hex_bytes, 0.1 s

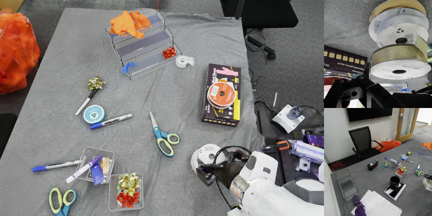R 155 652 170, -26 75 61, -92 0 -40, 81. Camera 742, 0 89 46, 100 0 0

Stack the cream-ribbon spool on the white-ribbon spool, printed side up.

800800800800800800872
